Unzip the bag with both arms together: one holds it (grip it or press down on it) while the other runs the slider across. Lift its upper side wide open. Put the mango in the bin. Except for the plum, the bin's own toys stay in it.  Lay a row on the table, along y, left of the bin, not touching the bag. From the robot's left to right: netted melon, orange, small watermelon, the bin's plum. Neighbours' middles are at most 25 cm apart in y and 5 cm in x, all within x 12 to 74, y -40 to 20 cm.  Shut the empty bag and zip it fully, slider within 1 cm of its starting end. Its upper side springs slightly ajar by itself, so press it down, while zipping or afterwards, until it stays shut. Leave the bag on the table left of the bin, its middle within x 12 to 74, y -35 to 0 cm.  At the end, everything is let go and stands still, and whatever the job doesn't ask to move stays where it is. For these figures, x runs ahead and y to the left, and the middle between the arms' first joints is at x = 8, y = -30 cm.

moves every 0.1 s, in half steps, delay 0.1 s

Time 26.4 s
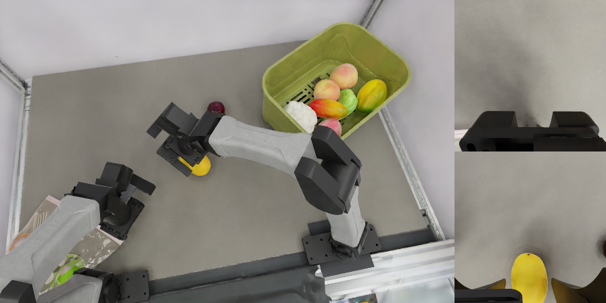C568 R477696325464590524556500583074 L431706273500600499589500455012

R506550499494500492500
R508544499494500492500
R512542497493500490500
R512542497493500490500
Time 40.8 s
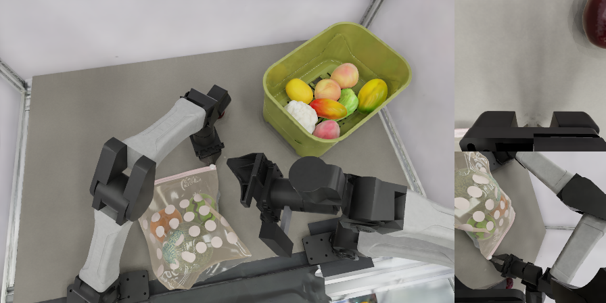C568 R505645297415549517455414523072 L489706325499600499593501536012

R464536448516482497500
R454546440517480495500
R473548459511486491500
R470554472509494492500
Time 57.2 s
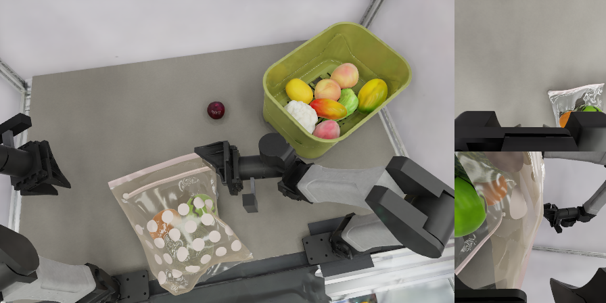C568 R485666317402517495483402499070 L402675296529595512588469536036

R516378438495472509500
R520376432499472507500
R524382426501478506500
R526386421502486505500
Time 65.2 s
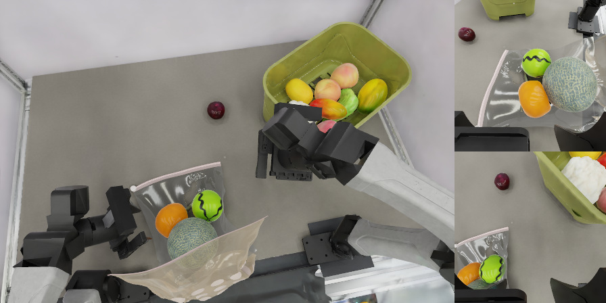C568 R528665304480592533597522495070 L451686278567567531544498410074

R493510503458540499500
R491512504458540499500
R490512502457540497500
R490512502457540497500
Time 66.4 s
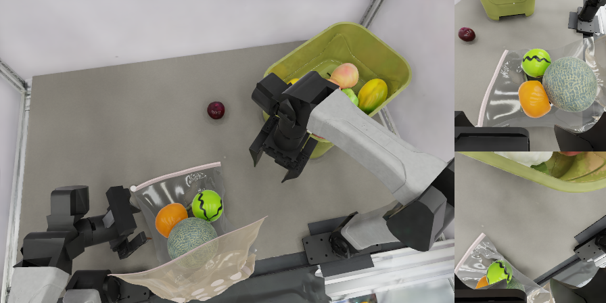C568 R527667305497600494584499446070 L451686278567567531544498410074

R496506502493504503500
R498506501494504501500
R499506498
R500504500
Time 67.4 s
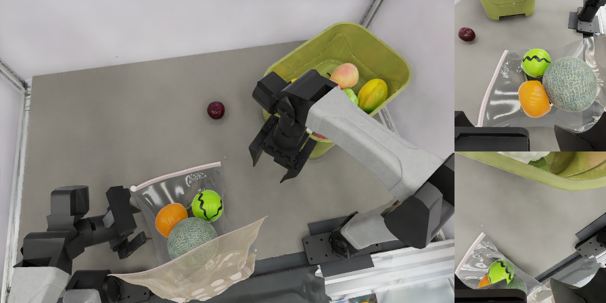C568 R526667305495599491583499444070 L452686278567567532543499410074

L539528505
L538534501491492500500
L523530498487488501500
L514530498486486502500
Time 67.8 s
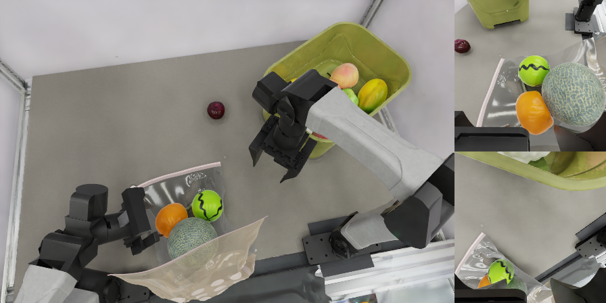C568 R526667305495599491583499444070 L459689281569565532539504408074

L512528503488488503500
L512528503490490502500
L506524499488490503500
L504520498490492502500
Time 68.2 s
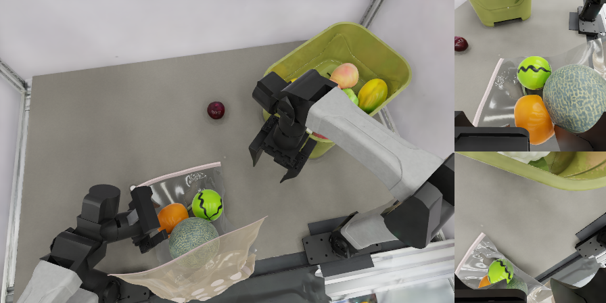C568 R526667305495599491583499444070 L462692282568565533541503409074

L506518499492494501500
L509518500494496501500
L508520499492496501500
L507522497492496501500
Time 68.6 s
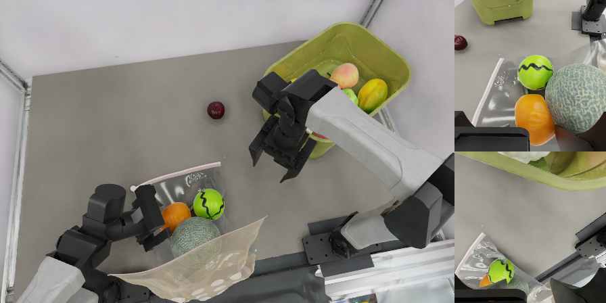C568 R526667305495599491583499444070 L463693283568565534542502409074

L505522496492496501500
L501518493493496503500
L499514494493496503500
L498512495493496503500
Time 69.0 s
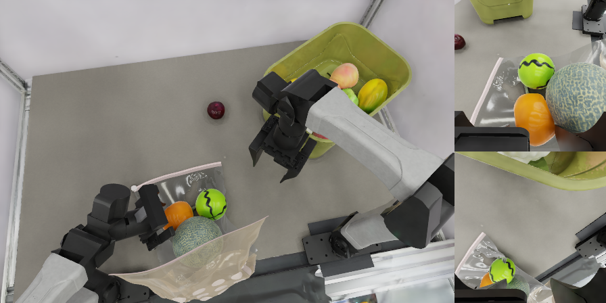C568 R526667305495599491583499444070 L465695283568565533543502410074

L498512495492496501500
L498510495495496502500
L498510495495496502500
L498510495495498502500
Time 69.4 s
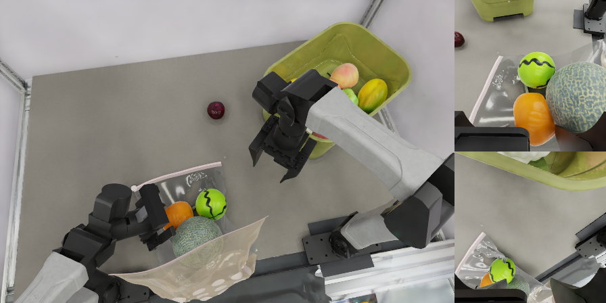C568 R526667305495599491583499444070 L465695283567567533544501410074

L498508495
L498504496
hold
hold
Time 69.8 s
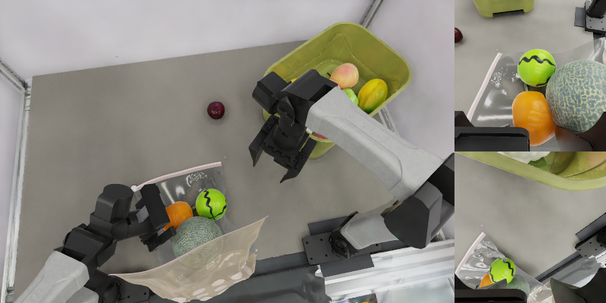C568 R526667305495599491583499444070 L464697283566568532544499410074

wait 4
L501496502
L501496502
L502496504
L502496504
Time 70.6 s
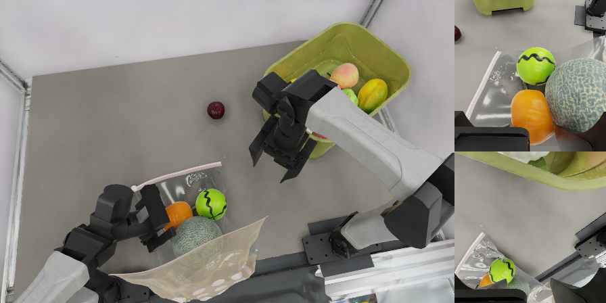C568 R527667305496599491583498444070 L464697282566568532544499410074

L502496504
L502494504
L502494504
L502494504
L502494504
L502496504
L508494508
L513494510
L516492512
L519488513503500497500
L518488516
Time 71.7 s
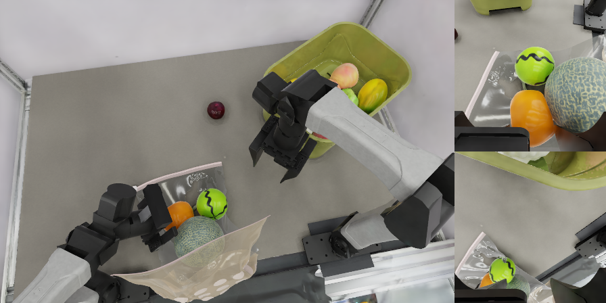C568 R527667305496599491583498444070 L466697282567568530543498410074

L518488516505496498500
L513488514
L507490512
L504490509
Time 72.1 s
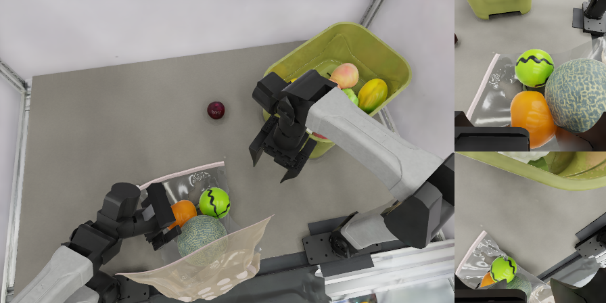C568 R527667305496599491583498444070 L467697283567567531543499410074

L504490509
L504490509
L504490509
L504490509
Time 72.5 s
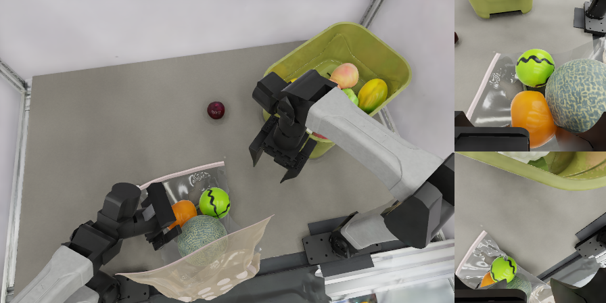C568 R527667305496599491583498444070 L467697283567568531544499410074

L503492507
L502496505
L501498502
hold
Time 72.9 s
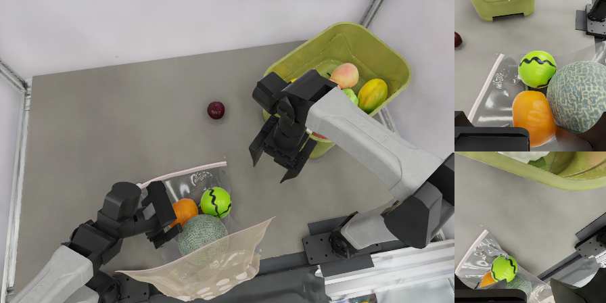C568 R527667305496599491583498444070 L468696285567567533545500410074

L500500500500502500460
L500500500500502500460
L500500500500502500460
L499502498498502501460
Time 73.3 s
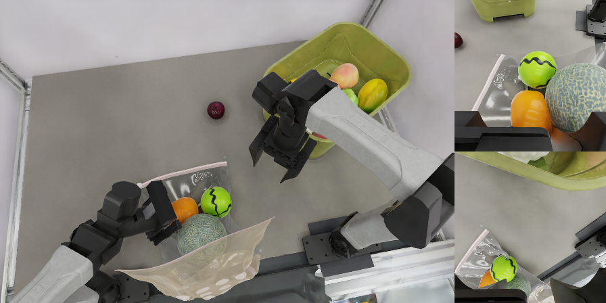C568 R527667305496599491583498444070 L468696285567567533545500411056

L499502498498502501460
L499502498498502501460
hold
hold
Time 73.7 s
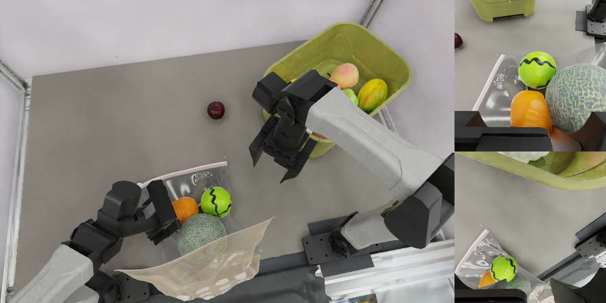C568 R527667305496599491583498444070 L468696285567567533544500410055

hold
hold
hold
hold
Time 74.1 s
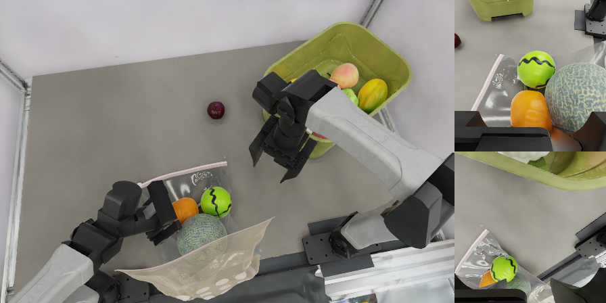C568 R527667305496599491583498444070 L468696285567567532543500410055

hold
R474508492500500500493 L492484508
R448516481500500500493 L485466515
R427522473 L477454532
R416524469 L473450543507500497490
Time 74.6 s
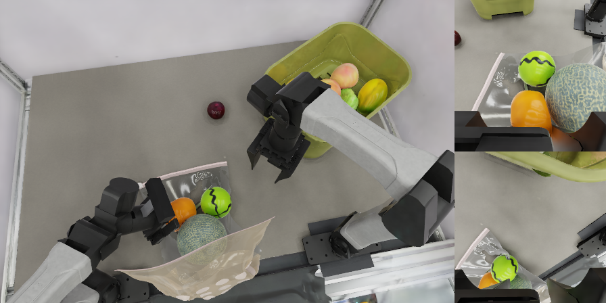C568 R521670303497599490584497446063 L466692286566568531544497410055

R414522472 L470454546508502499490
R434512483503506501500 L480468533508504499490
R430506485504506505500 L475476544513506499490
R417502486505506507500 L464480553515506500490
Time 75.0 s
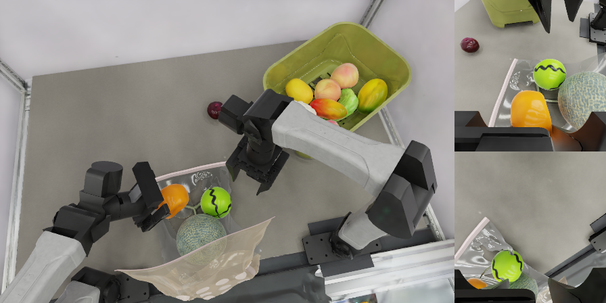C568 R512675299500599488584494446063 L462686293567567533545500411055

R402504480506504508500 L455480566517504499490
R424502486505506507500 L469482549515506500490
R427504484503506507500 L469486549513508501490
R423506484503506507500 L462490554509506500490
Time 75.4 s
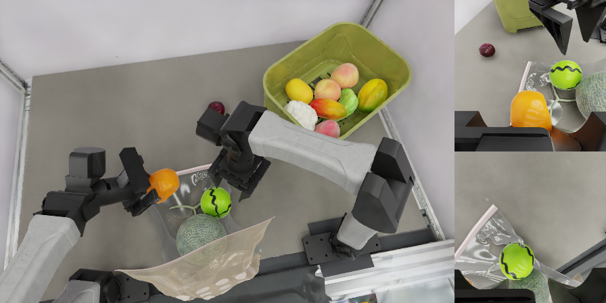C568 R502679295500599489583494445063 L455683301567565536544504411055

R408510479503504507500 L450490570510504502490
R431504482502502505500 L464492548510504502490
R449510489503504507500 L464494548508506503490
R463516495504504509500 L460498553
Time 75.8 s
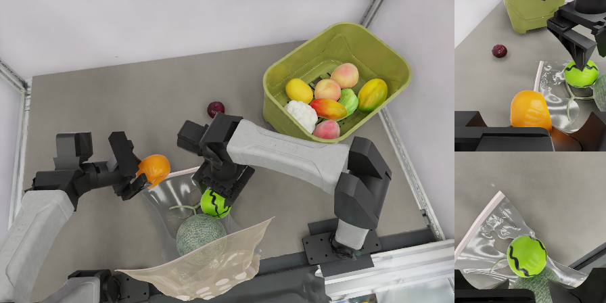C568 R493683293499599490583495445063 L449682310567564537544507410055

R468528492502502505500 L448500571502502504490
R485528485 L461502550
R494522485 L463502549502502504490
R493508490 L458506553497502503490
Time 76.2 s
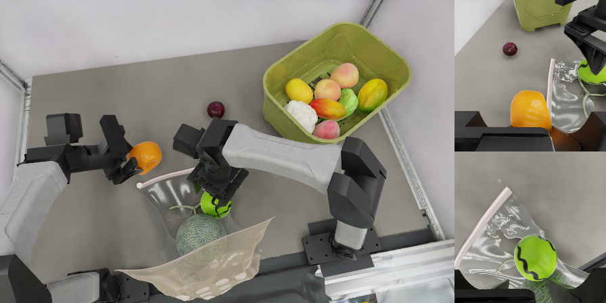C568 R490686293497600491583497444063 L442682320567565536543506410055

R492502491 L447508569
R492502491 L459508551
R492502491 L461508550499502503490
R494502492 L461510556496502500490
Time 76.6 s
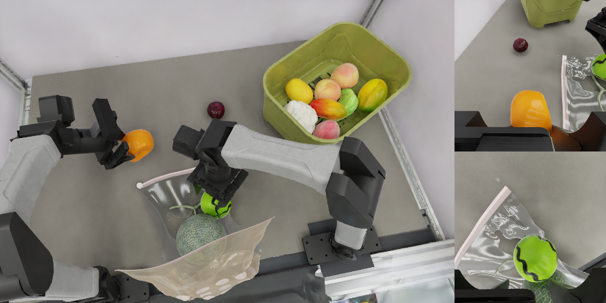C568 R490686292497600491583498444063 L436682329566567534543504410055

R496502495 L452514574496500502490
L463512551
L467514549497500499490
L464518557495498498490
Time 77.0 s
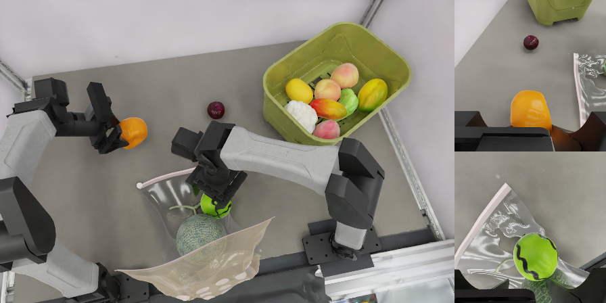C568 R489686292497600491583498444063 L431683339566567532542502409055

L458524569
L465538555495498498490
L478540540
L484542529
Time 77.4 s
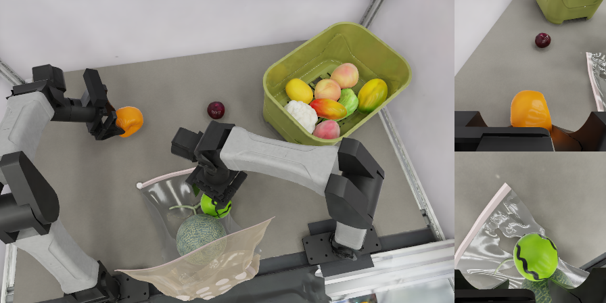C568 R489686292497600491583497444063 L426687350567567531543500410055

L488534518
L492530512
L493528510
L496530506
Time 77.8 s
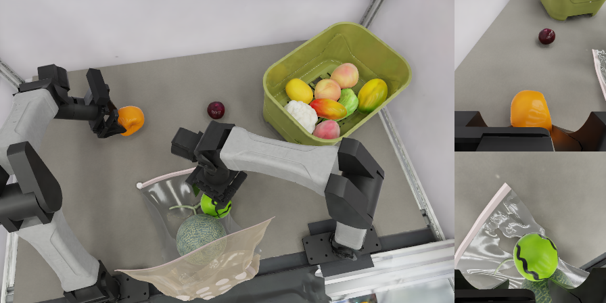C568 R489686292497600491583497444063 L425691352567567531542500409055

L497534499
L499540494493498499490
L502542490492498497490
L503546488490498498490
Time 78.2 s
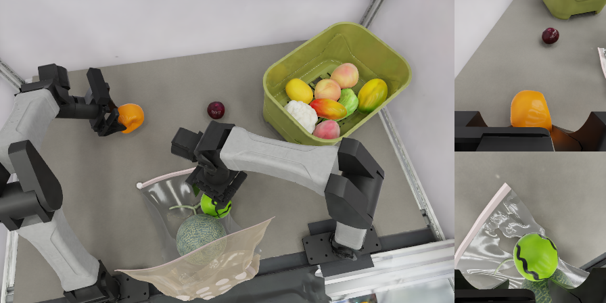C568 R489686292497600491583497444063 L425692354567567533542502409055

L504540485490498498490
L505536482490498498490
L505532482490498498490
L504530483490498498490
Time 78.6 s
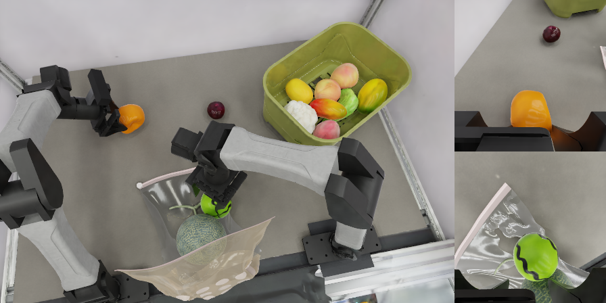C568 R489686292497600491583497444063 L425694355567566533542502409055

L504530483490498498490
L504530483490498498490
L504526485492498497490
L503516492495498498490
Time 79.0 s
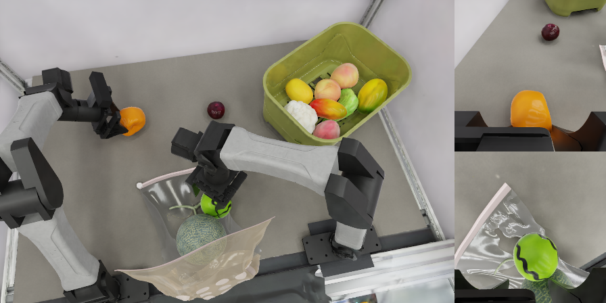C568 R489686292497600491583497444063 L425697353568567531543499410055

L501506497
hold
hold
R505500502501500502509 L499500498498500501520
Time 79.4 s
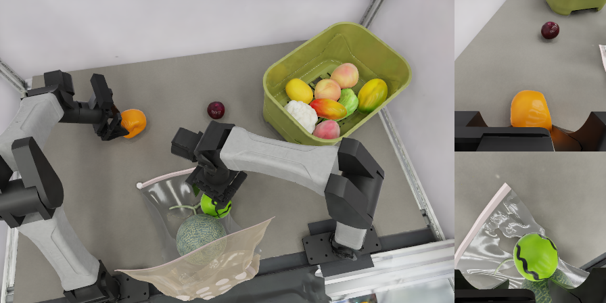C568 R489686292497600491583497444063 L425697353568567531543498410055

R512502503501500502509 L499500498500500500520
R519504505500500500505 L489488494500500500519
R526500504 L477478488
R523494507 L463452481498496501500
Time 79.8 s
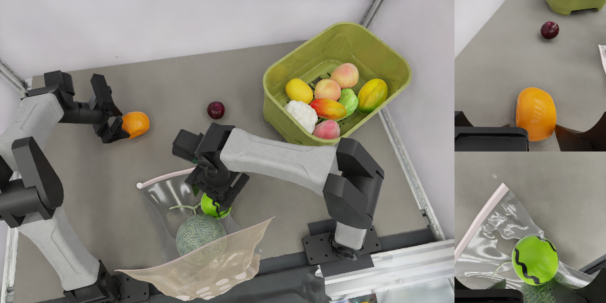C568 R490688291498600491583497444073 L425697351568567530543496410075

R523492507 L449428483502494504500
R520486511 L454424500509494505500
R516486512502500505500 L461424500504488509500
R515488515503500507500 L470426487496480511500
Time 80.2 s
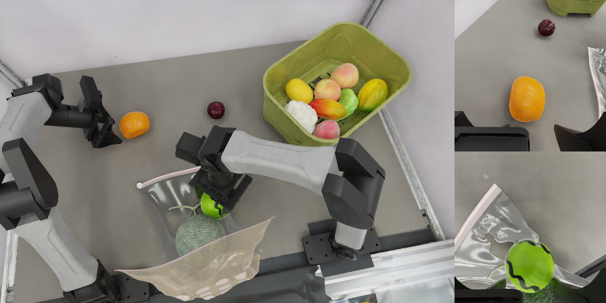C568 R492690291500599489583495445073 L421695346569568526547486413074

R512492512503500507500 L473428475486470513500
R511494510502502505500 L471432469481464513500
R508496509502502505500 L473442457474460511500
R508498509 L476454450469458509500
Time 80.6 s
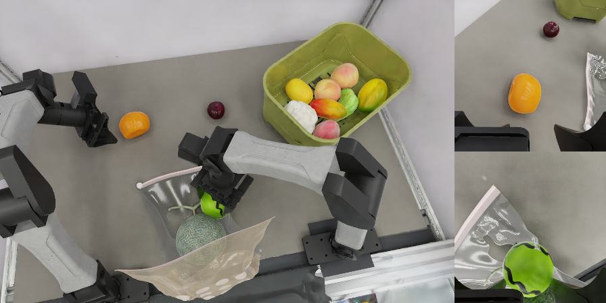C568 R493692291498599489583495445073 L419688341563573527559478422074

R508502509 L477460447469458509500
R509504511 L477460447470456511500
R510502513 L477458447470456511500
R511502515 L478458446470456511500
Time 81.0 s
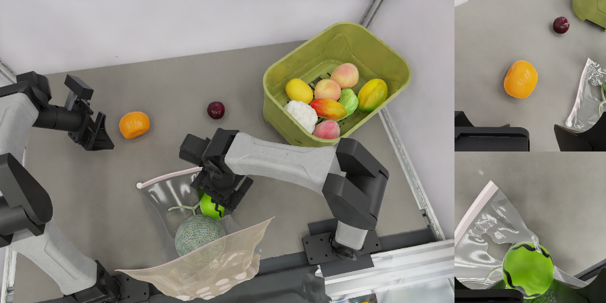C568 R492692290496599487583496445073 L417686333557579524573465441074

R512502517506502499500 L477460447473456512500
R512502517506502499500 L478460446473454512500
R512502517506502499500 L478460444473454512500
R512502517506502499500 L478460446473454512500
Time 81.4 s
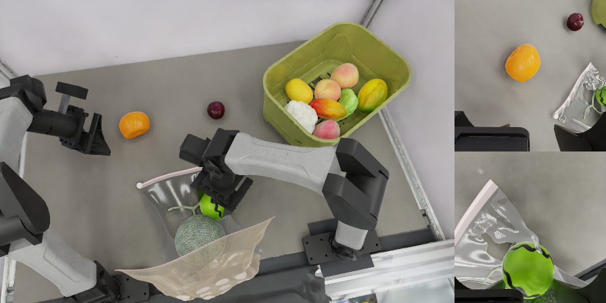C568 R492692290496599487583497445073 L416684325550584520584459464074

R512502517506502499500 L478462446473454514500
R512502517506502499500 L478462446475454513500
R512502517505502498500 L479462443476454515500
R512502517505502498500 L480462445476452515500
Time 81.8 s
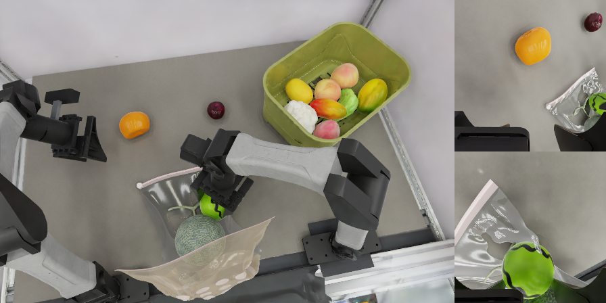C568 R492692290495599488583497445073 L415681317544589516590457490074

R512502517505502498500 L480464450478456514500
R512502517505502498500 L482468455480460515500
R511502515505502498500 L483470462484466514500
R511502515505502498500 L485474472492476512500
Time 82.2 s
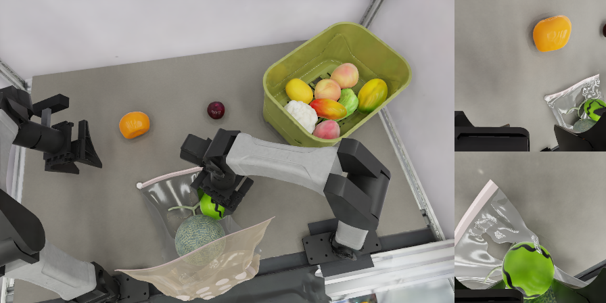C568 R492692290495599488583497445073 L413679311538592512591461511074

R509502516505502498500 L485474476496480511500
R511502515505502498500 L487474475496482511500
R511502515505502498500 L487474475496482511500
R511502515505502498500 L489474474494482511500
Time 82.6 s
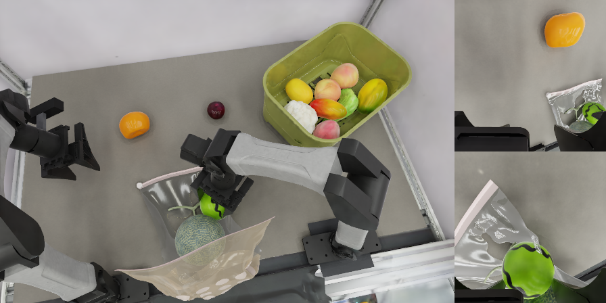C568 R493692290495599488583497445073 L413678307535593509590464523074

R510502513505502498500 L488474473494482511500
R507502510 L488476477496484511500
R506502508 L488476483500488509500
R505502507 L490478487503492507500
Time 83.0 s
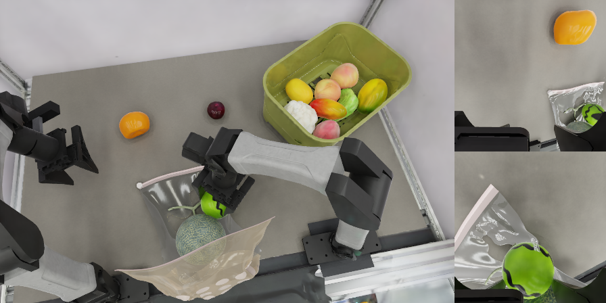C568 R493692291495599488583498444073 L412678305533594507589466531074

R504502505 L491478489503496507500
R504502505 L491478489505498507500
R504502505 L492478491506498508500
R504502505 L491482495505498507500
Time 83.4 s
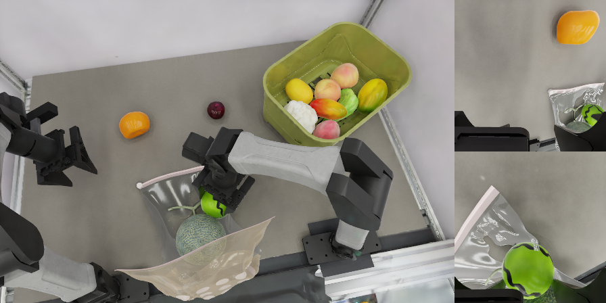C568 R493692291495599489583498444073 L412677304532594508589467533074

R503502503 L496490495
R502502504 L497498497
R503502503
R503502503
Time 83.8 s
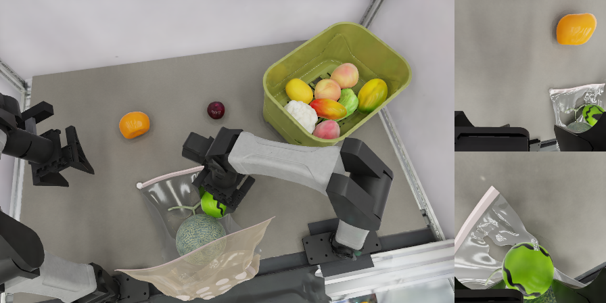C568 R493692291495599489583498444073 L411675303529595509589469533074

R503502503502500499460
R503502503502500499460
R503502503501500497460
R503502503501500497460
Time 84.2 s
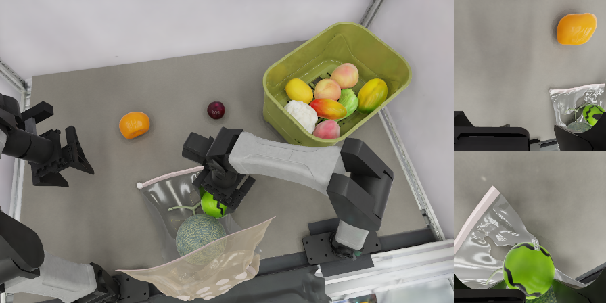C568 R493692291495599490583498444071 L411675303530595509589469533074

R503502503501500497460
R503502503
R503502503
R503502503
R503502503
R503502503
R503502503
R503502503
R503502503
R503490503
R503478503
R500458504
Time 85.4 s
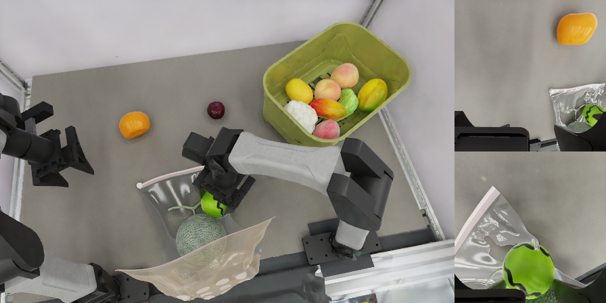C568 R494692292496599490583498444071 L411675303530595509589469533074

R495438502
R479442498500498509490
R467450495496498517490
R471460489494498516490
